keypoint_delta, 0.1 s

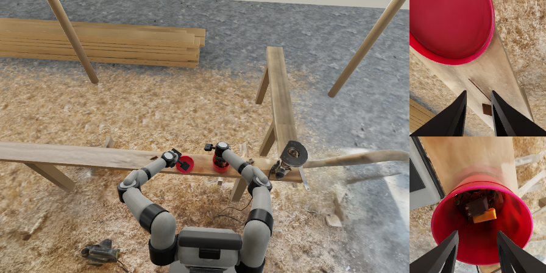R 130 1246 628, 0 100 1, 33 -1 95, 43. L -173 1281 624, -14 97 21, -53 10 -84, 28. Camera 1357, 2 85 53, 100 -2 0

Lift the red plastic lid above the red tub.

R502467499499499496502499504 L499499501501502489513505492
